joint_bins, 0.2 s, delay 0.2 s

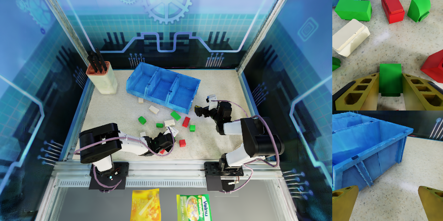R joints 3 90 21 44 -20 -7, 369 -229 86, 83 38 -40, 40 -92 -4, 97. L joints -71 99 35 14 -20 -23, 173 -25 14, 52 -45 -73, -65 -76 0, 31. Camera -113 2 847, 50 0 -87, 0 -100 0

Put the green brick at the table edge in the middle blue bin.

128 128 128 128 128 128 255 128 127 128 128 128 128 58
